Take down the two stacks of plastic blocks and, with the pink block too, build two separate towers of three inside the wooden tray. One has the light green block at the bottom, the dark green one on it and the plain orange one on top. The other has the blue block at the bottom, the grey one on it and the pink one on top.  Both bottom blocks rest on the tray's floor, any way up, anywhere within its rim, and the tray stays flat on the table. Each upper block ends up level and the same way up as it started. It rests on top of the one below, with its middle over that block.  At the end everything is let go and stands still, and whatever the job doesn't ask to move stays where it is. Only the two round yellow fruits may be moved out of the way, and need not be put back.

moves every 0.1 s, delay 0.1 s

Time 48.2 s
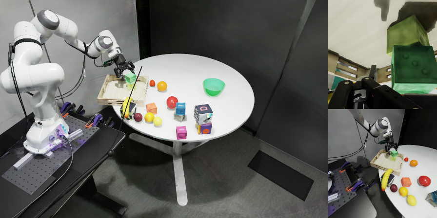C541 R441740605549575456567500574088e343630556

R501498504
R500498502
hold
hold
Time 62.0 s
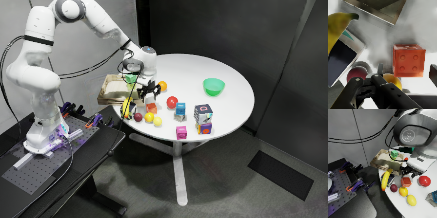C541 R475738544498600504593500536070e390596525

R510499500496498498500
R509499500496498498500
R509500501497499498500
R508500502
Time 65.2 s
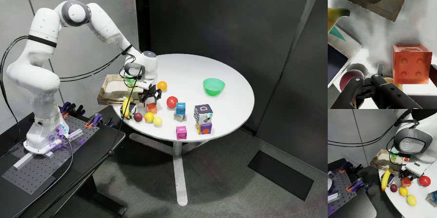C541 R476746544498600500594502535070e394602529

R508518503501498497500
R508518503501498498500
R506518502
R504520501
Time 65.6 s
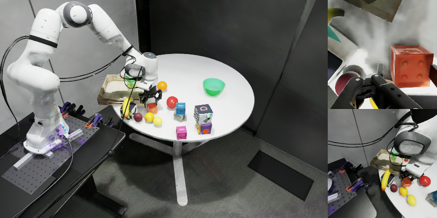C541 R477748544499600500594501535070e395603530

R503523501
R504520501
R506515502501498497500
R507510502501498497500
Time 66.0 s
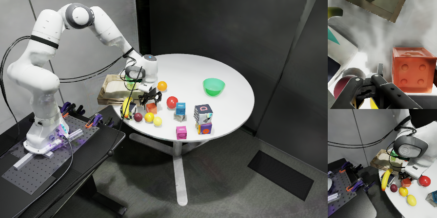C541 R476752544498600500594502535070e396605531

R507507502502498497500
R507506502502498497500
R507506502502498497500
R505506502
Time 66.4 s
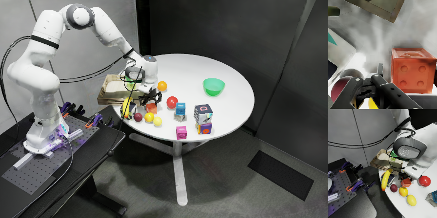C541 R477752544499600500593501536070e396606531

R504505501
R502503501
hold
hold
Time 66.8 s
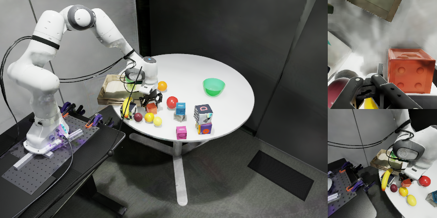C541 R478754544501600501593499537070e397607532

hold
hold
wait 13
R499499500500500501460
R499499500500500501460
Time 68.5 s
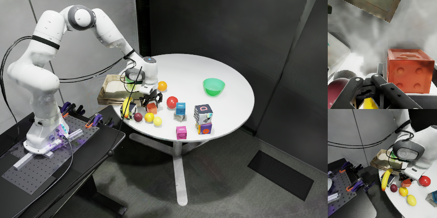C541 R478754544501600501593499537068e397607532

R499499500500500501460
R499499500500500501460
R499500499500500501460
R498501499499500501460
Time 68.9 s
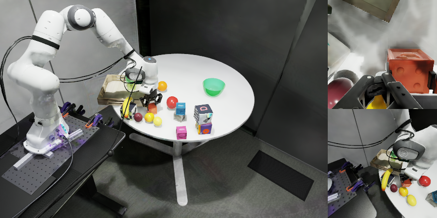C541 R479754545501600501593499537048e397607532

R498501499499500501460
hold
hold
hold
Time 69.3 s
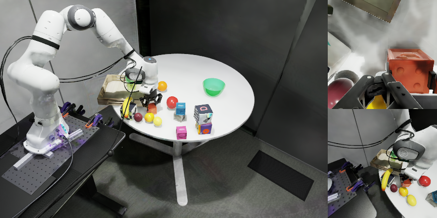C541 R478754545500600501593499537048e397607532

hold
R500488503
R500476507
R498459512500495500490
R495446517500490499490
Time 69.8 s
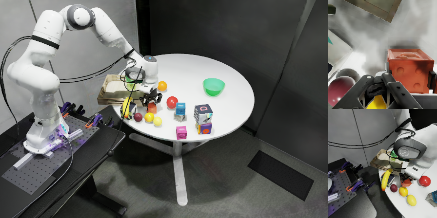C541 R478751545500600500593500538048e396606531

R491448519501485499490
R486456518501481500490
R482466517501478500490
R481474516500476500490
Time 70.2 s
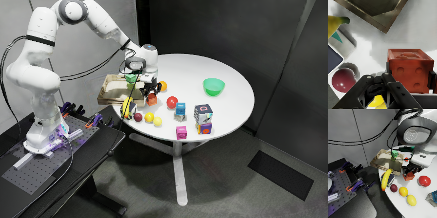C541 R478738551500600501586499550048e390599529

R482477516500475500490
R482479518500475500490
R482479520500475500490
R482479521500475500490
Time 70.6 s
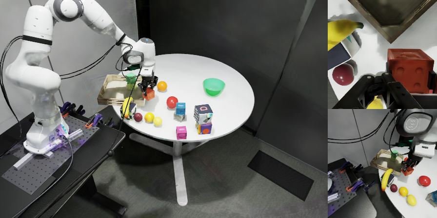C541 R473732557500600501573500569048e387594526

R482480522501474500490
R481481523501474500490
R481482523501474500490
R481482524501474500490
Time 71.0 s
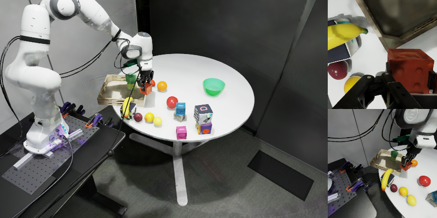C541 R469727563499600500554500584048e384591524

R481483524501474499490
R481483525501474499490
R481484526501474500490
R481485526501474500490
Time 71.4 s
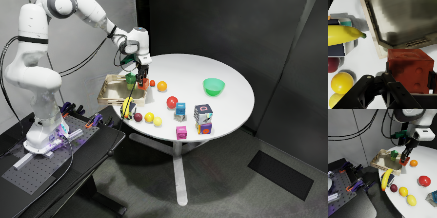C541 R464723570499600500532500595048e381589523

R482486526501474500490
R484486527501474500490
R485486528501474499490
R486486529501474499490
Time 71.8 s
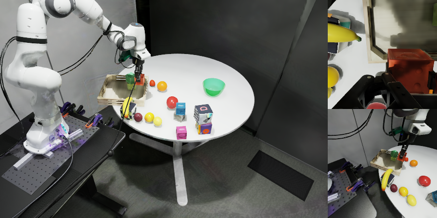C541 R459720576499600500508500600048e380588521

R486487530500474499490
R485489530500474500490
R486490531500474500490
R486491531500474499490
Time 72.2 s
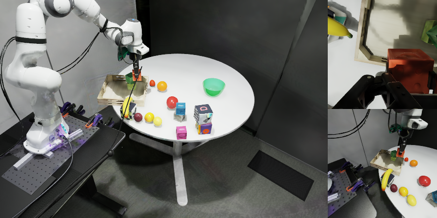C541 R454717584498600500484499599048e378587521

R487492531500474499490
R487494531500474499490
R487496532500474499490
R487498532500474499490
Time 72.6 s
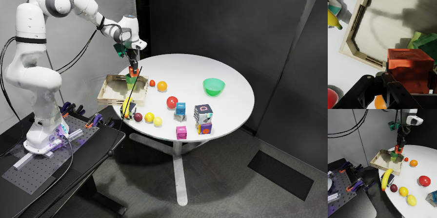C541 R449714592498600500461499592048e377587522

R488502532500474499490
R489505533500474499490
R493515528500479499490
R496521522500483499490
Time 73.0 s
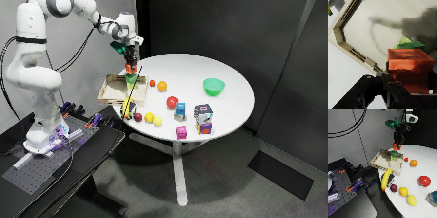C541 R444714599498600501440498580048e377588523

R500525517499487499490
R503524515500490499490
R505521515501492498490
R506518515502493498490
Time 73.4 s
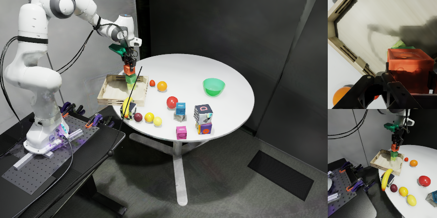C541 R441719601497600498431499573048e377591527

R506516515502494498490
R505514515502494498490
R505514515503495498490
R505514515503495498490
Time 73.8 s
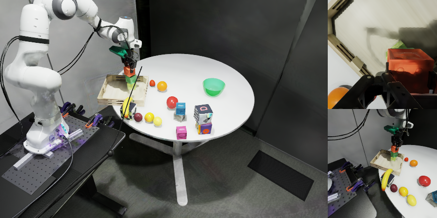C541 R441722602497600498428500570048e378592529

R505512514503496498490
R505509513503497498490
R506507512503497498490
R505506512503498498490
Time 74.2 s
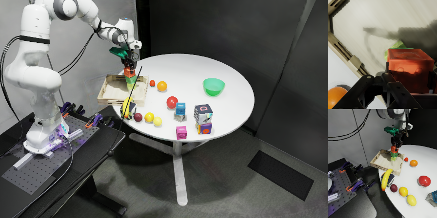C541 R441724603497600498427500568048e378593530

R505505512503498498490
R505505511503498498490
R504505509
R503505506
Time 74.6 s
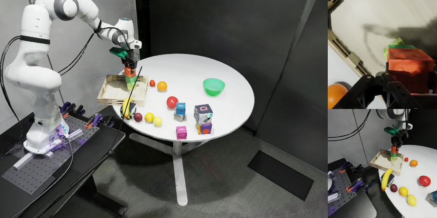C541 R442724605498600499426499567048e379594530

R502503503
R501501502
hold
hold
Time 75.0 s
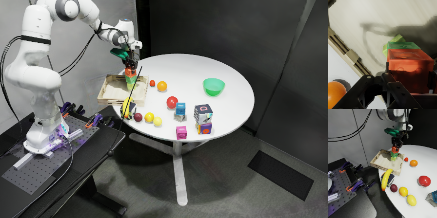C541 R443726606499600500425499567048e379595531

hold
hold
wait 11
R499499499500500501524
R499499499500500501524
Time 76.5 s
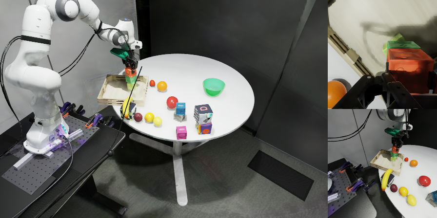C541 R443725606499600500425499567048e379595531

R499499499500500501524
R499499499499500501516
R499499499499500501506
hold
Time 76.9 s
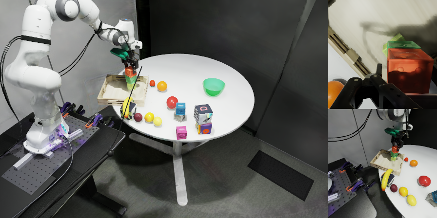C541 R443725606499600500425499567073e379595531

hold
hold
hold
hold
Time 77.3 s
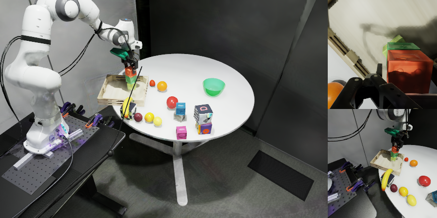C541 R442725606498600500425499567072e379595531

hold
hold
R500488500500500500514
R500476500500500499514
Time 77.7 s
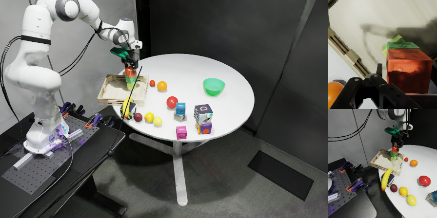C541 R442725606498600500425499567073e379595530

R512462487500497499511
R525452474500494499500
R534461462500492499500
R538473456499491498500
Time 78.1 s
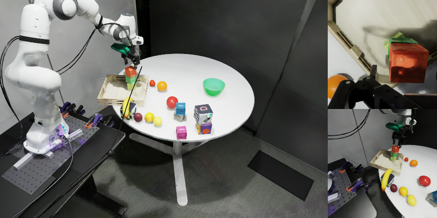C541 R446716605497600501424497564086e379592527

R537486454498491498500
R526497462497492498500
R523501464497492498500
R524502464498491498500
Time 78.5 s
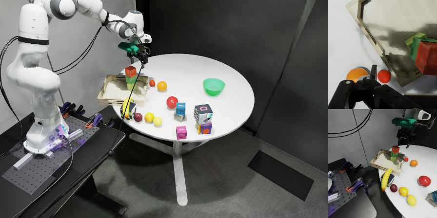C541 R457710594497600502419496559086e382589521

R528502461498490498500
R525501465498492497500
R526501464498492497500
R527502464498491497500
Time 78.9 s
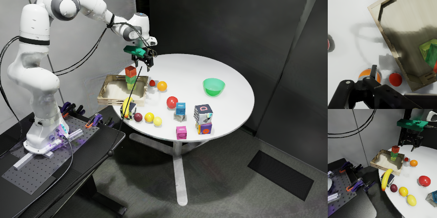C541 R466710585497600501415496552086e386589519

R529503462498490497500
R525503467498492498500
R527505466498492498500
R529506466498491498500
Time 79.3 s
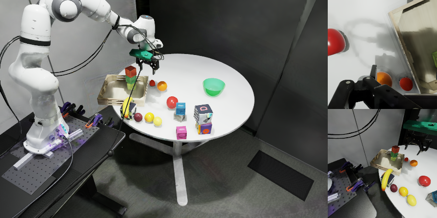C541 R474710576497600501411496545086e389589517

R532508464498490498500
R528508470498492498500
R531510470498492498500
R533511472498492497500
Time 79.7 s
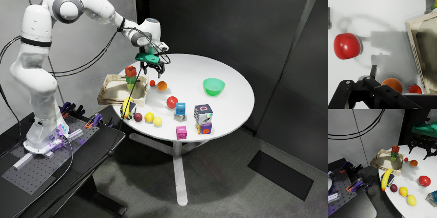C541 R482711566497600501407496538086e392589514

R537511470498491497500
R533511476499492497500
R535512475499492498500
R536513474499492498500
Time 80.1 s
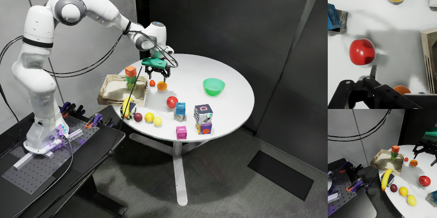C541 R490712557497600500405497530086e396590512

R539514473499491498500
R533513478499493498500
R534514478499492499500
R534514478500492499500
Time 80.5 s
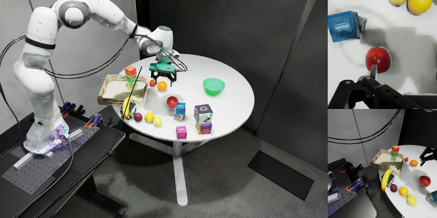C541 R499714547498600500403498523086e401593511

R537515476500491499500
R532514480500493500500
R532515479500493500500
R531516481500493500500
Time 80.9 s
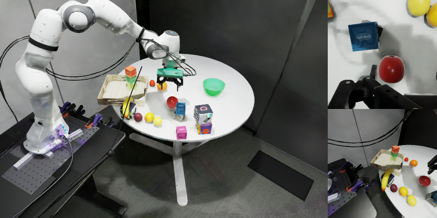C541 R508716539498600499401499515086e406596509

R530516483500493499500
R527515485500494499500
R523514488500495500500
R517512494500496500500
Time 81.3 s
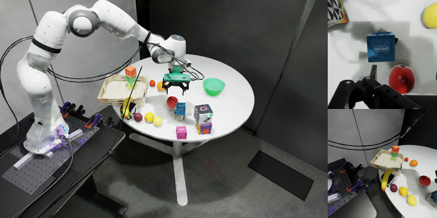C541 R515719532499600499400499508086e411600508

R515511497
R513511499
R512511499
R511512498500498499500
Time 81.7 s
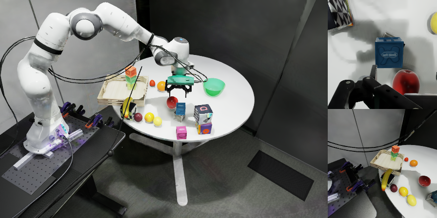C541 R519721529498600499400498506086e413603507

R511512497
R511512497
R511511498
R509510500
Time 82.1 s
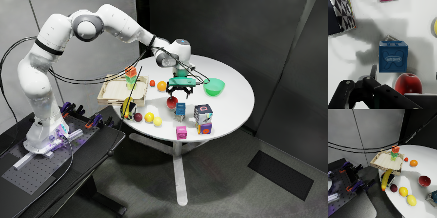C541 R520722527498600499400498504086e415604506

R508508502
R506507504
R505506504
R505506504
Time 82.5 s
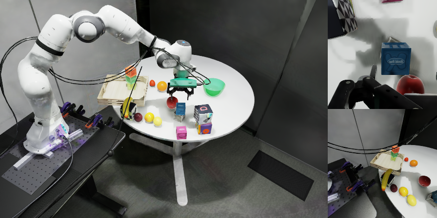C541 R521723527498600499400498504086e416605506

R505507503
R505506503
R504505502
R503503501
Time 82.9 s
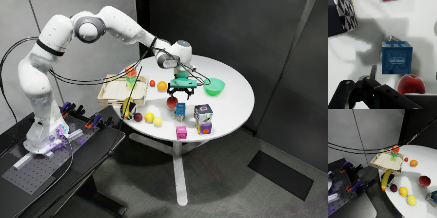C541 R522724528498600499400498504086e416606507

R503501500
R502499500
hold
hold
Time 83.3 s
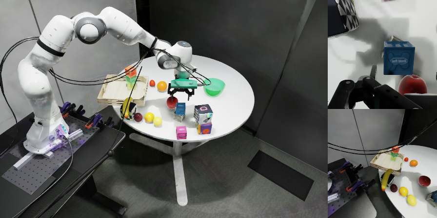C541 R522725528499600499400499504086e417607507

hold
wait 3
R501514499
R504529499
R504537499
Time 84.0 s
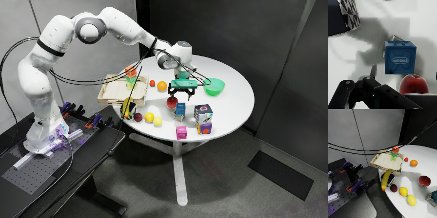C541 R523725528499600499400499504086e417607507

R503539498
R504536499
R505532501
R505520501
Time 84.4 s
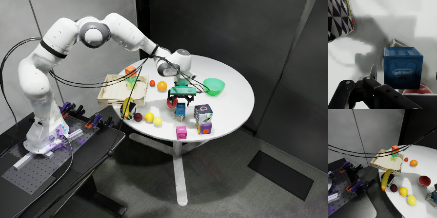C541 R522736527499600499400499505086e420612507

R505511501
R505504501
R505500501
R504499501
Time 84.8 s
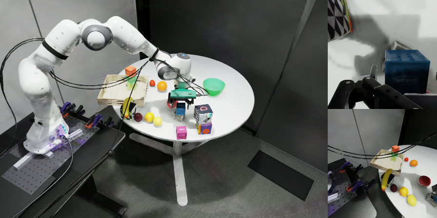C541 R523740527499600499400499505086e421615508

R503501501
R501502500500500501460
R499502500500500501460
R498502500500500501460
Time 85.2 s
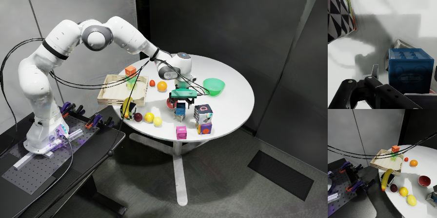C541 R524740528500600499400500505077e422615508

R498500500500500501460
R498499500500500501460
R498498500500500501460
R498499500500500501460
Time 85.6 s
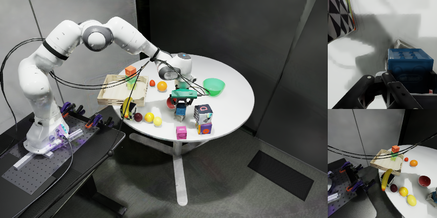C541 R524740528499600499400500505048e422616508

R498499500500500501460
R499499499500500501460
hold
hold
